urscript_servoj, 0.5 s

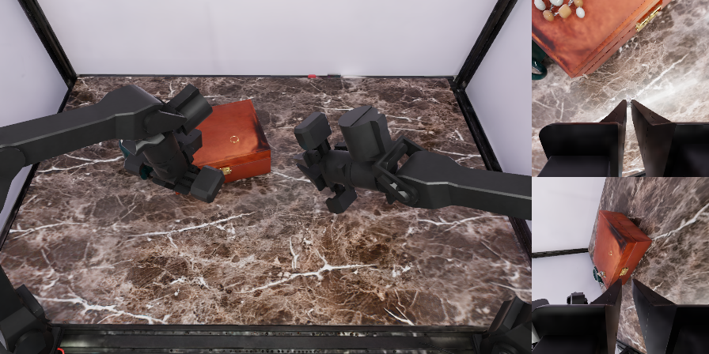R joints 48 90 58 -1 0 89, 307 -60 167, 55 62 -56, -37 -42 -83, 11. L joints -40 105 83 -62 0 -17, 280 170 102, 9 -7 -99, -39 -92 3, 3. Camera -121 0 721, 58 1 -82, 2 -100 0
servoj([0.8418, 1.5791, 1.0047, -0.0214, -0.0004, 1.5580]) # right
rq_move(222) # right
servoj([-0.6933, 1.8287, 1.4568, -1.0842, -0.0019, -0.2914]) # left
rq_move(245) # left

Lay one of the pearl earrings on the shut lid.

rq_move(220) # right
servoj([-0.5800, 2.1311, 1.9669, -1.1859, -0.0006, -0.2935]) # left
rq_move(255) # left
